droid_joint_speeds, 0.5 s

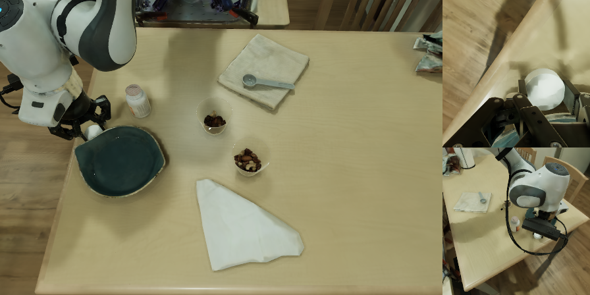R joints -5 38 -16 -107 18 143 -66, 595 -225 20, 0 0 -100, -58 82 0, 44. Camera 946 76 641, -45 2 -89, 1 100 2

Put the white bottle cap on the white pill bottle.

[0.20, -0.58, -0.12, -0.41, -0.22, -0.14, 0.19, 0.95]
